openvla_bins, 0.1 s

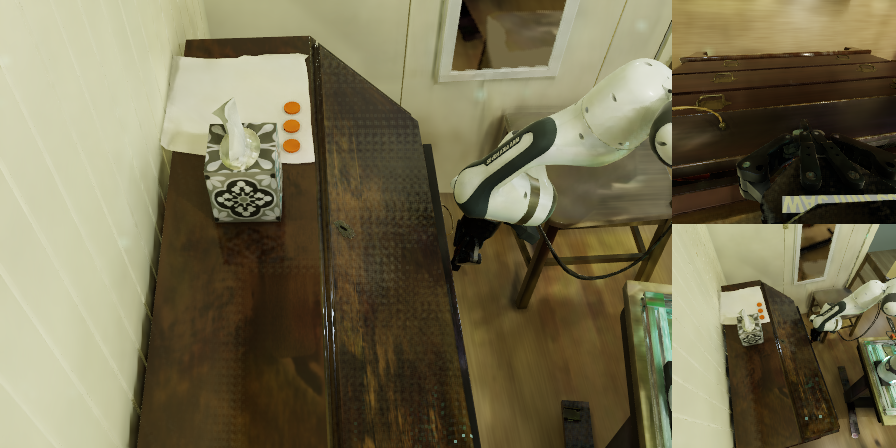R 256 88 1559, -29 72 63, 6 67 -74, 0. Camera 1374, 0 -61 -79

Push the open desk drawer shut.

126 128 128 128 129 129 0
